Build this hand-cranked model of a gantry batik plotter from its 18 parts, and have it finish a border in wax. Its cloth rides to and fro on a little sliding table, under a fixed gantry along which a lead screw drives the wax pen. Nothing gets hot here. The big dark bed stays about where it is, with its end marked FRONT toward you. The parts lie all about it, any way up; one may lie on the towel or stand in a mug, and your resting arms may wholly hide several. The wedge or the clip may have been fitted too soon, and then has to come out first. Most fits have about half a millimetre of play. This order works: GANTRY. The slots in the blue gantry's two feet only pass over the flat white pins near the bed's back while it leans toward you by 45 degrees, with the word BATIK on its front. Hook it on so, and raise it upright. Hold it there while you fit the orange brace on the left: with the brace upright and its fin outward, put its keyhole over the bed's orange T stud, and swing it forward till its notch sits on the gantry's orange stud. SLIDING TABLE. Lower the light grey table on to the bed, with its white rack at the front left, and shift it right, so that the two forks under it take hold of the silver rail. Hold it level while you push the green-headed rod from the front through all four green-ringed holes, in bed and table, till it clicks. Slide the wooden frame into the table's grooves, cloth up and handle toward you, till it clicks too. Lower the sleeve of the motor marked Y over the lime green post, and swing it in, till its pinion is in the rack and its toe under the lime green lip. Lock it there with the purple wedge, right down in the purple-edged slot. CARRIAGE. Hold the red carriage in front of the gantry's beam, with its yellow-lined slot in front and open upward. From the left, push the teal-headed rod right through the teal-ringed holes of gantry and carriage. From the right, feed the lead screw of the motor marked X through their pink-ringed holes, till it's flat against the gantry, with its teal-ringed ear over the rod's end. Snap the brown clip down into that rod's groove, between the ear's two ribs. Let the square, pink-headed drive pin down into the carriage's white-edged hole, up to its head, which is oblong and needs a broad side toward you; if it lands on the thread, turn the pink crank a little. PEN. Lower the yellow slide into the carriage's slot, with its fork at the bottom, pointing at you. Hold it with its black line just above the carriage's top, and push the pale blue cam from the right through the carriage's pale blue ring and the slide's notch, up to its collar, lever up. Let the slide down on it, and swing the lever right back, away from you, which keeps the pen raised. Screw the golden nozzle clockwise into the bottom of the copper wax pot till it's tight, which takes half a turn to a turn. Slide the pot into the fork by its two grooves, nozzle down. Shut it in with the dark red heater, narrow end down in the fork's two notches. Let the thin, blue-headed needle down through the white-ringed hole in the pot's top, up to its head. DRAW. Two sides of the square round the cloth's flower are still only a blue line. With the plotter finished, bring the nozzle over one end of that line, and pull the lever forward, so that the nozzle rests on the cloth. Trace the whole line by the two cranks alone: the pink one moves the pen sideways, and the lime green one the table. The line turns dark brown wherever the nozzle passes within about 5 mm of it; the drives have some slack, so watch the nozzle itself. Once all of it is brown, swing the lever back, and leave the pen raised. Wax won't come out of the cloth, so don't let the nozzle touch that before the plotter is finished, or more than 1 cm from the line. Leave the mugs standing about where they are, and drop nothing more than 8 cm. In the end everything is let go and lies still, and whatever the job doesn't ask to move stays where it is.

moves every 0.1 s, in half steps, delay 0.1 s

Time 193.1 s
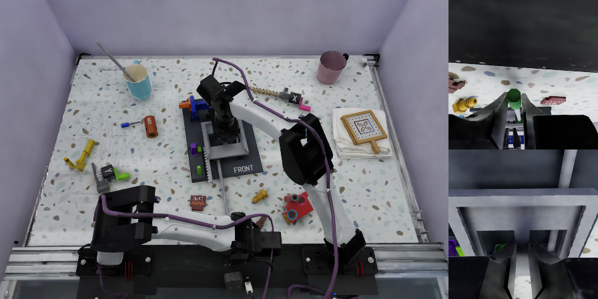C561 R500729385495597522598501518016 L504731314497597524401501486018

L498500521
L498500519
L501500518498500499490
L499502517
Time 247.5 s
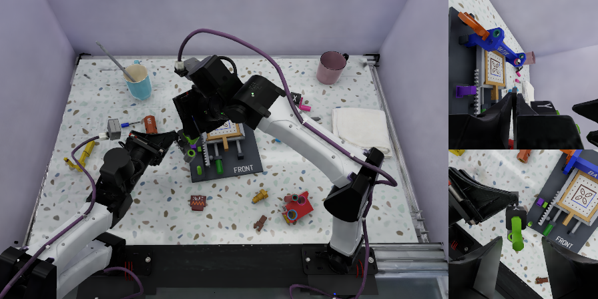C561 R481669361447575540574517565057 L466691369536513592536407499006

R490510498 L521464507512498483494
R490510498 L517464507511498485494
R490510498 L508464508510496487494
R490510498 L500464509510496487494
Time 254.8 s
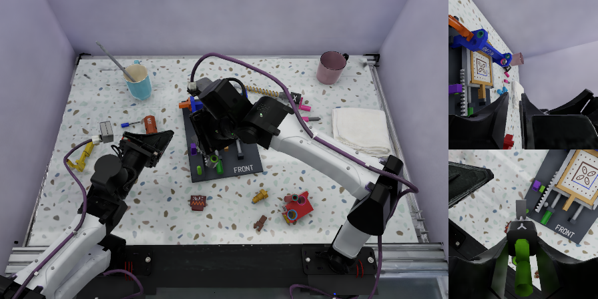C561 R490679353453578540577515561036 L464684364537510592534406496017

R573506449497504486490 L499522497482508521500
R575512448498506484490 L504538502476510525500
R585524441497506481490 L508552506469510530500
R566516454498506484490 L505554504472508525500
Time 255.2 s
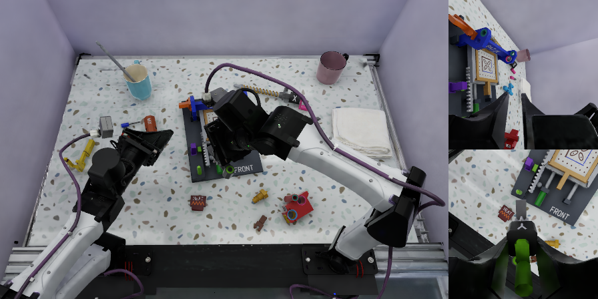C561 R500680345458581540579512560036 L465682365539515591541409498017

R561526459498506484490 L508558501468510528500
R559540460499506482490 L512556498467514531500
R555548463499504482490 L514546497470514528500
R530558482500504480490 L509542500472512529500
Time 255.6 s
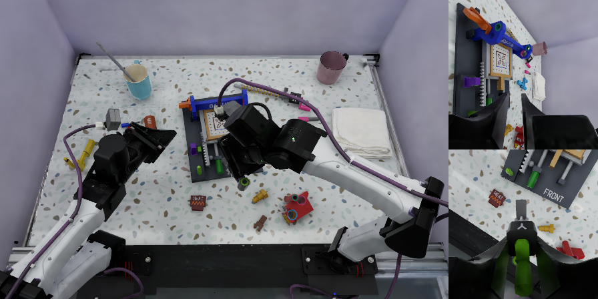C561 R508684339464584540581507559036 L466685368539530587552415506017

R499562506499506482490 L506554496469510530500
R480578522498506480490 L502552494469508532500
R479566519498504484490 L504546500467510536500
R488546512498502488490 L504550500465512541500
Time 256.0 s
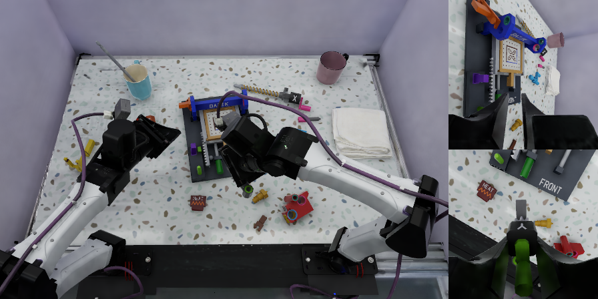C561 R508693340471588539582502557036 L468689369538544581562423513017

R496516505 L502556501460512546500
R498502504 L499562497457512549500
R499504502 L497564492457512549500
R501504503 L493562491454514550500
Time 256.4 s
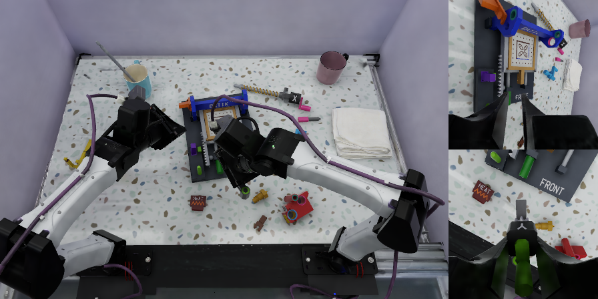C561 R507695340472588538582501557036 L472692373533562571576438519017

R501504503 L492562488454514550500
R500504500 L490558487454514550500
R500504500 L488558482454514550500
R500504500 L485558478453512552500
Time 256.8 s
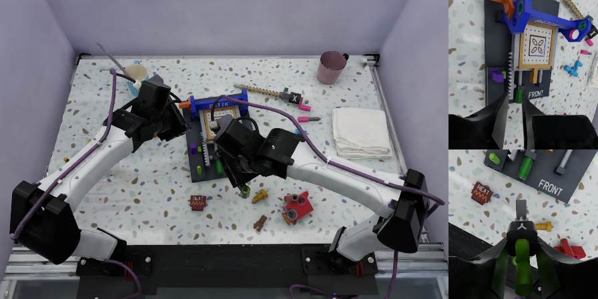C561 R507695341473588540582500557036 L475697376524578558588457521017

R500504500 L484554478453512552500
L482552477453512554500
L481550474453512554500
L477548473453512554500
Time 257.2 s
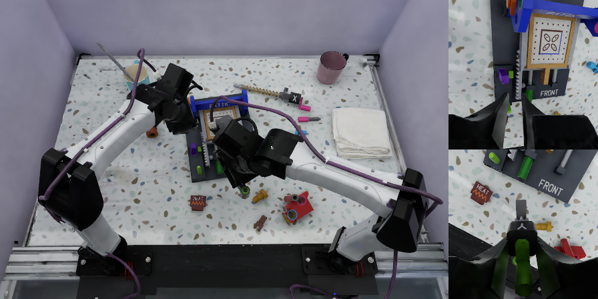C561 R507695341473588539582500557036 L478701380511589543596479520017

L484544482460512548500
L489538491465510541500
L488530493473506532500
L480534480477504527500
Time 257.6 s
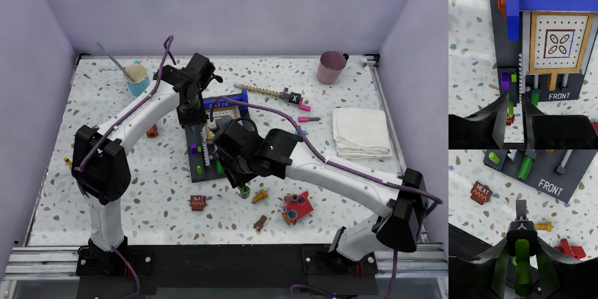C561 R507695341473588539582500557036 L482705384499594533599495516017

L469540465479502524500
L467540461480500520500
L469542465481500518500
L470548463479500517500
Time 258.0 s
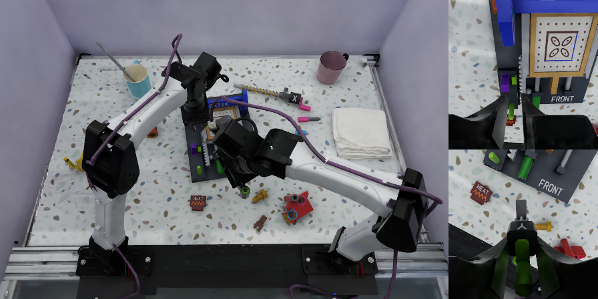C561 R507695341473588539582500557036 L481707383496595531599499515017

L472550464479500517500
L471552466479500517500
L473550466482500516500
L474544469485500515500
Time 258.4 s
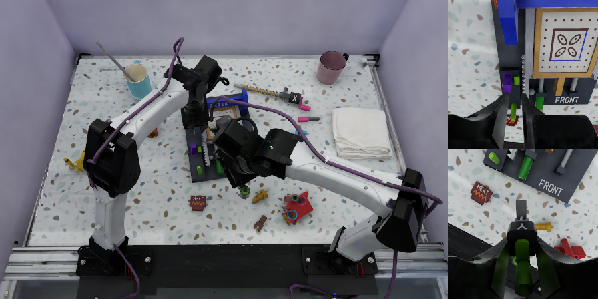C561 R507695341473588539582500557036 L480710382494596528599502515017

L475536472485500513500
L478528475487500514500
L478526475488500512500
L478526475486500511500
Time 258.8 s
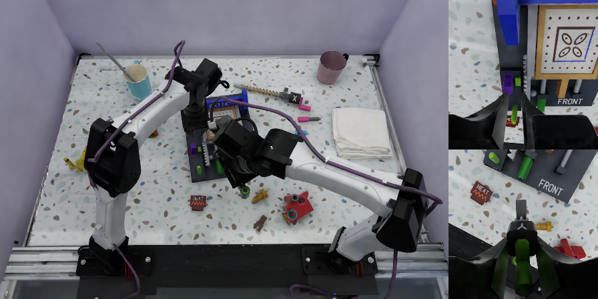C561 R507695341473588539582500557036 L480712382493596527599503515017

L476526474486498511500
L478524475486498511500
L481518479489500510500
L485508485492500508500
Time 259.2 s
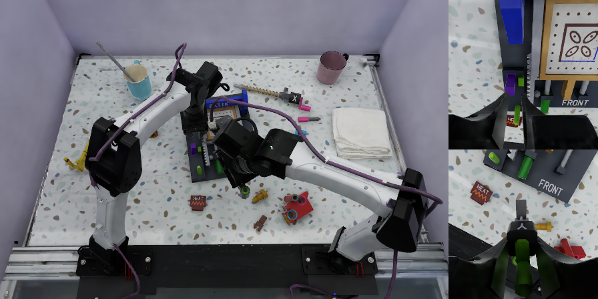C561 R507695341473588539582500557036 L479715380490597523599507515017

L491502490
L495498496
hold
hold
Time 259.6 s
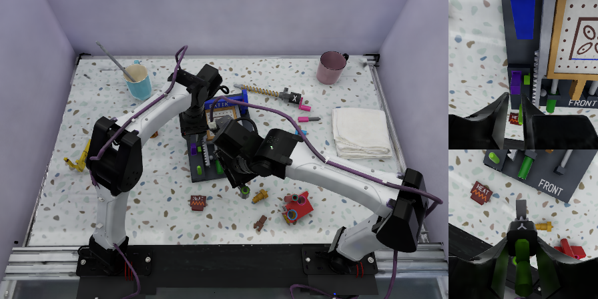C561 R507695341473588539582500557036 L477715378487597521598510515017

L502496501
L501496503
L501496503
L503496503
L503496503
L503496503
L501496503
L504502506511502496524
L508508508519504491524
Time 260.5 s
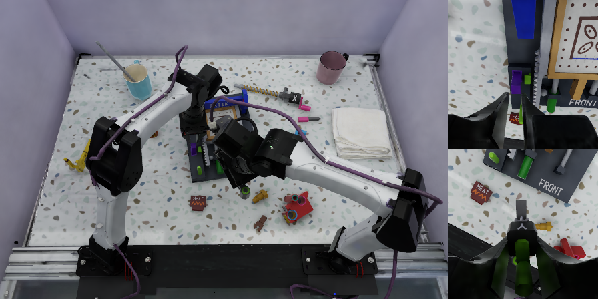C561 R507695341474588539582500557036 L477716378487597521598510515022

L505518504517502492518
L508510506514502493500
L513500515514500493500
L510502511511500494500
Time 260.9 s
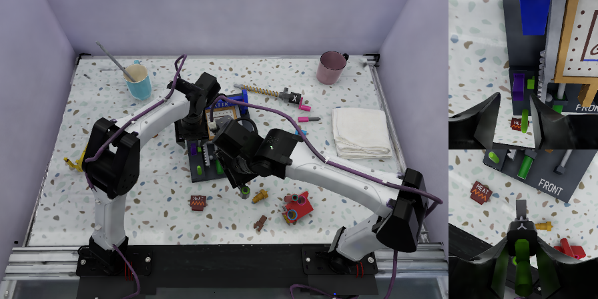C561 R507695341474588539582500557036 L476720377488597523599509514040

L505506504506500496500
L504506502506500496500
L505500504506500496500
L505502504
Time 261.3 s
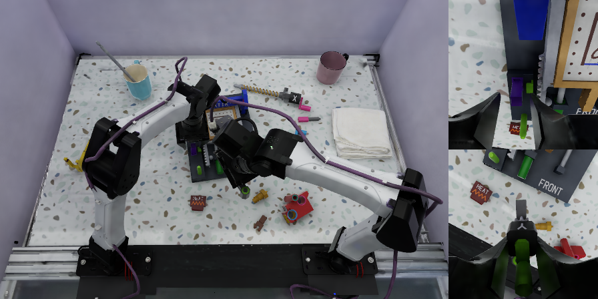C561 R507695341474588539582500557036 L476723377488597523599509514040

L505500504503500497500
L505500504
L505498504
L505498504
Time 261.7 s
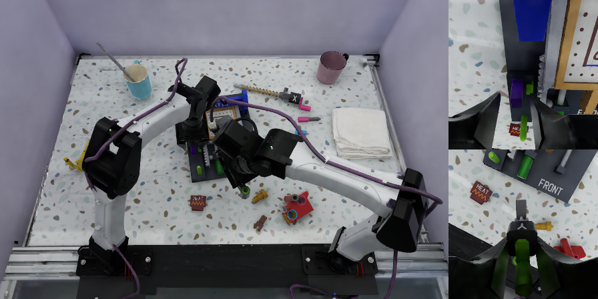C561 R507695341474588539582500557036 L476723377488596523599509514040

L505498504
L505498504
L505498504
L505498504
L504498502
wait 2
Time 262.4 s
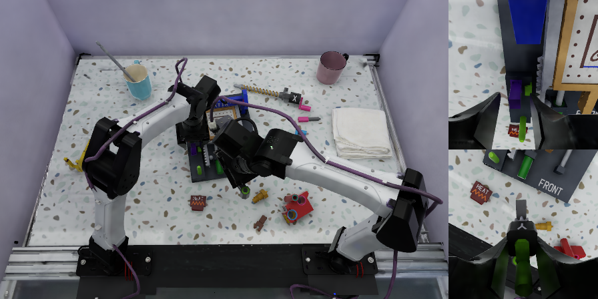C561 R507695341474588539582500557036 L477723377489596524599508514040

hold
L503496499
L503496499
L501496498500500500460
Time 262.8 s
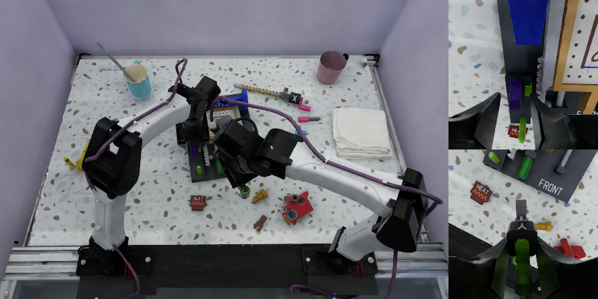C561 R507695341473588539582500557036 L477724377489596524599508514040

L500496500500500500460
L500496500500500500473
L498508499499500502487
L498508499499500502486
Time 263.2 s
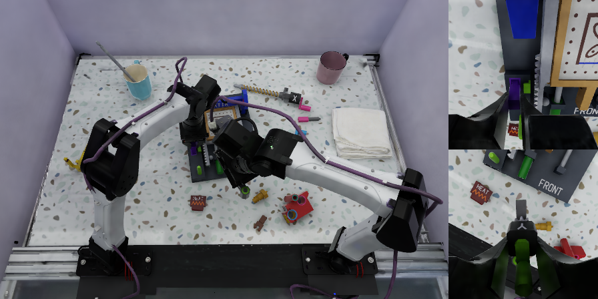C561 R507695341473588539582500557036 L477722377490596526599507513014

L498508499499500502486
L498506499
L498506499
L498506499
L500504500
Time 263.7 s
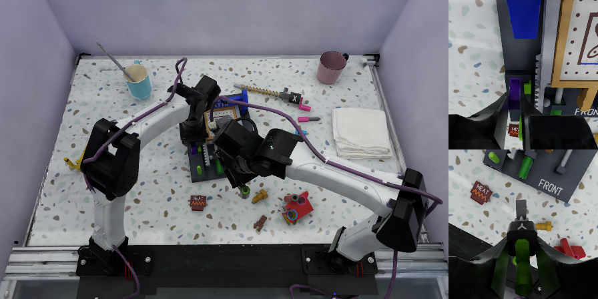C561 R507695341473588539582500557036 L477722377489596526599507513014

L498504499
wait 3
L501474498
L500444496501500498490
L503428499503500497490
L507416505506500496490
L482422501510500498490
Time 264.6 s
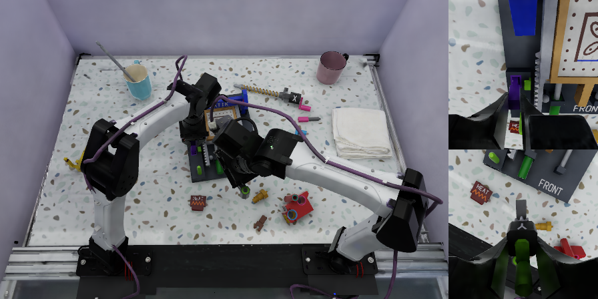C561 R507695341473588539582500557036 L477718377489596525599508513014

L458426497513498499490
L437432484525496498490
L425436476532496497490
L432444466540498493490
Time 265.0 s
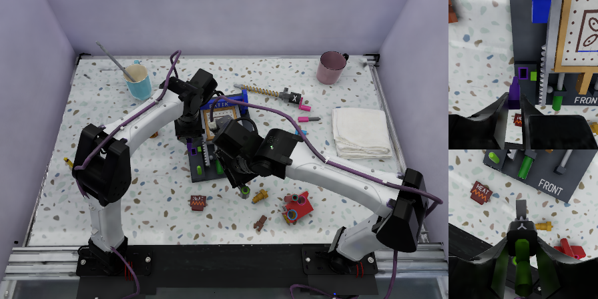C561 R507695341473588539582500557036 L471712373488595530599508515014

L453446468546500490490
L468458464549500487490
L475464463551496483490
R503500499 L487470459551494479490
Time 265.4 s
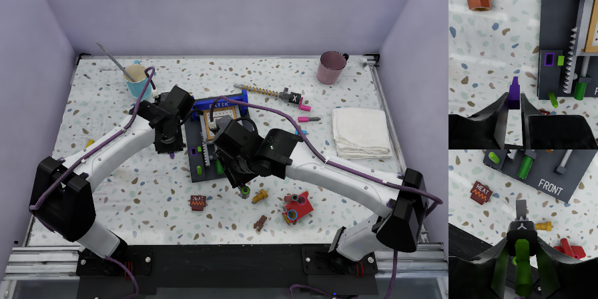C561 R507695341473588539582500557036 L461709363490588546599503516014

R503500497501498498490 L492470457553492473490
R482492516 L502472466550490471490
R461482535498498499490 L506474470544488469490
R440476552 L511476479540488469490
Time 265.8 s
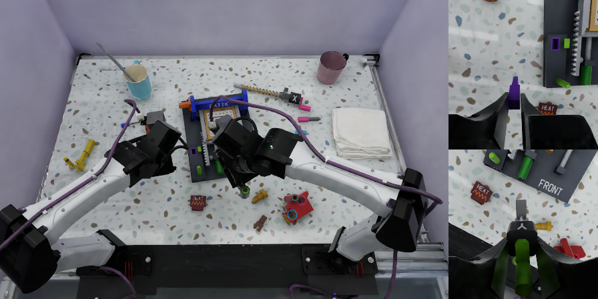C561 R505693342473588540582500557036 L459708352497578563598491515014

R457488538 L511480494530488476490
R464504539495496496490 L514482489529490473490
R464512539496496494490 L516482483531488470490
R448510549496496494490 L517488470532490466490
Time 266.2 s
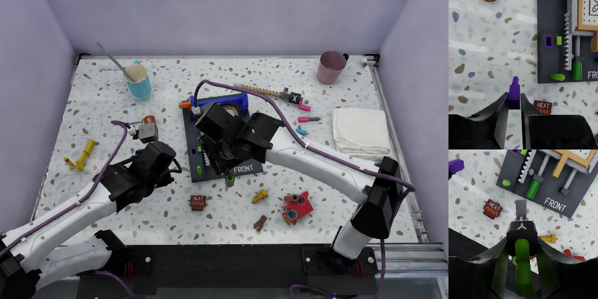C561 R496691349472588539583501556036 L459709347503570571597481515014

R440518557498496495490 L524484469530490461490
R443526556496496494490 L531482474529488458490
R450526555498496495490 L536484478527488459490
R449526556499498497490 L541490481523488462490
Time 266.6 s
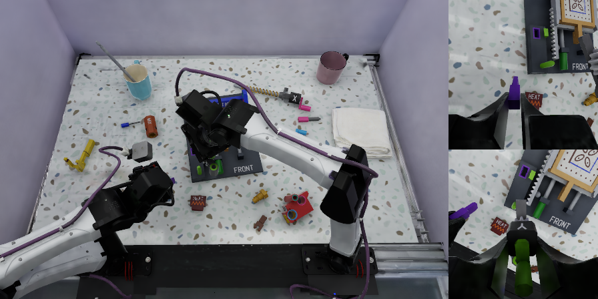C561 R484693358472588539582501557036 L463709339514559579593465510015

R448528558502498501490 L544492484520488463490
R448528558 L546488490519488462490
R460524548501498503490 L538484497515488465490
R480530531500498500490 L537492496512490472490
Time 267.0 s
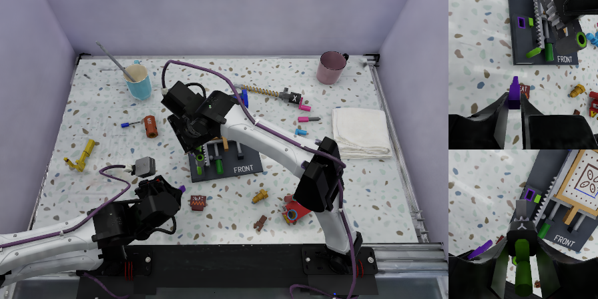C561 R475697367471587540583502556036 L469711335521552583588454507015

R500534511 L535498494509494480490
R505532504499496497490 L535506489507498488490
R507536505 L531504489505498489490
R507528505 L525500493505498489490
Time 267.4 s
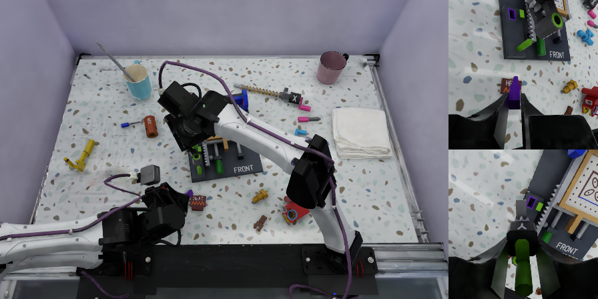C561 R475701367473588538583501556036 L474714332524550583587451505014

R504524506501496498490 L521496496506498487490
R504520506 L519496497505498489490
R504516506 L518496499505498489490
R507518505 L516496498504498491490
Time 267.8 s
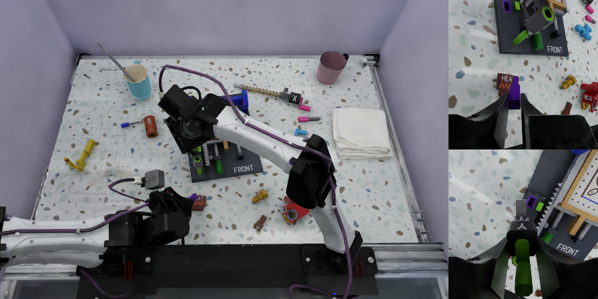C561 R475703367473588538583501556036 L476715330526549583586450503014

R506520502501500498490 L513494501504496491490
R503516499 L509490504503496493490
R502508501 L507488505503496493490
R504510502 L506488507503496493490
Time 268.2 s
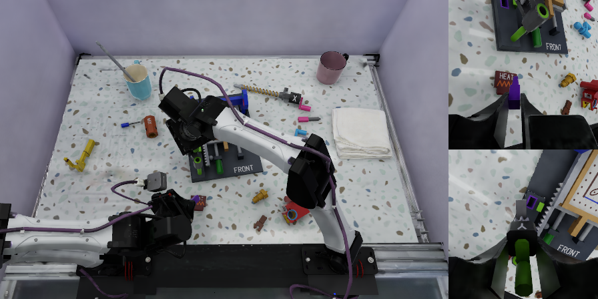C561 R475705367473589538583501556036 L477716329526549583586450502014

R506510502 L506488507503496493490
R505508504 L506488507503496493490
R505506504 L504488506503496493490
R505506504 L503492503502496494490
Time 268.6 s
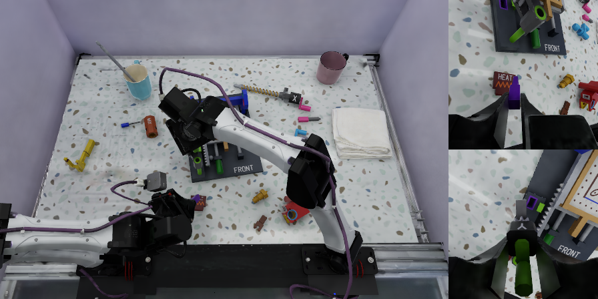C561 R475705367473589538583501556036 L477715330526547584585448502014

R506506502 L501494503
R506504502 L502496501
R503496503
R501492503
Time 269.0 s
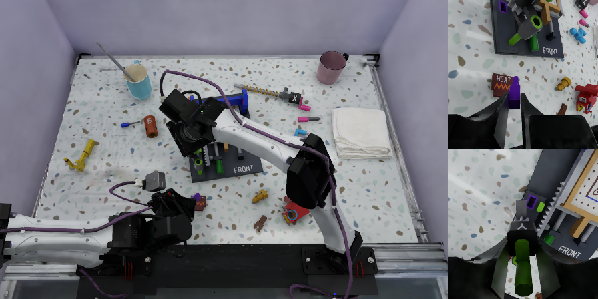C561 R475708367474589537583501556036 L477715330526546585584446504014

R499490502
R502490501
R502492501
R502492501
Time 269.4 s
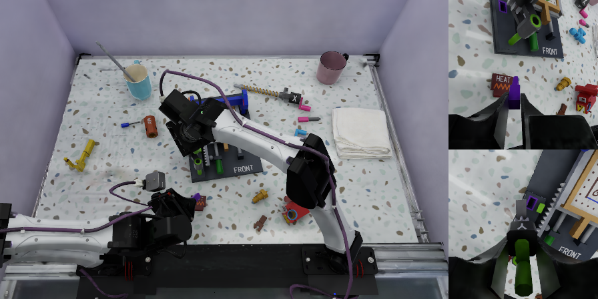C561 R475707367474589538583500556036 L477715330526546585585447503015

R500492500
R496492500505500504490
R496496500505500504490
R495500502505500504490
R492510503
R491520505
R495538502
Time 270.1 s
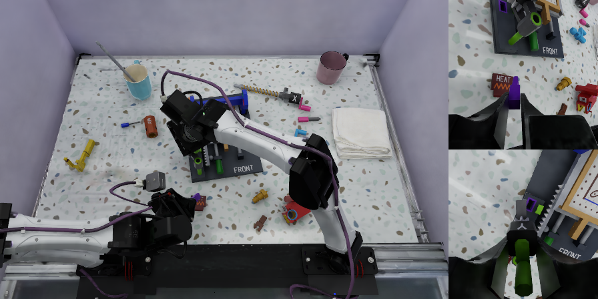C561 R475708368473588540583500556036 L478715330526546585585447503015

R496550500500502500490
R497556503498504499490
R498556504499506497490
R501544503498506495490
